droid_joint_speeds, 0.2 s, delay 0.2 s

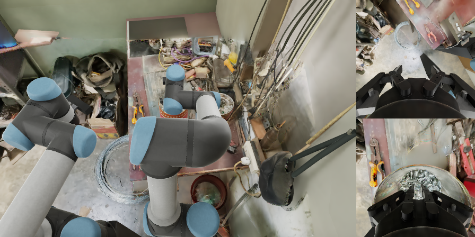R joints -191 -74 113 -134 -86 -11, 561 -162 98, 9 5 -99, 1 -100 -5, 18. L joints -203 -116 117 -88 -91 18, 322 211 303, -4 0 -100, -66 -75 3, 85. Camera -108 -106 1098, 51 -6 -86, -12 -99 0

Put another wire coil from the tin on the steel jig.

[0.01, -0.60, 0.04, 0.56, 0.00, 0.01, 1.00, 0.00, 0.00, 0.00, 0.00, 0.00, 0.00, 0.00]
